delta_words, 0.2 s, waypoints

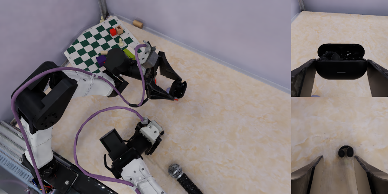R 40 704 161, 65 36 67, 72 -1 -69, 43. L 98 547 273, 92 -12 -38, -38 -2 -92, 69. Camera 753, 1 92 40, 100 -1 0

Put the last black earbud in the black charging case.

R right 5 up 3 near 7 tipaway 2 cw 1 tipright 3 close 1 L right 0 close 41
